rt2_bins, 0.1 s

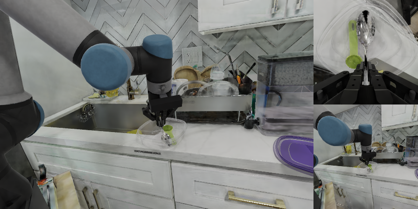R 489 -10 66, 14 34 -93, -94 34 -1, 7. Camera 221 -457 321, 47 81 -33, 84 -54 -12

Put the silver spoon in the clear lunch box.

0 128 128 128 128 128 128 249
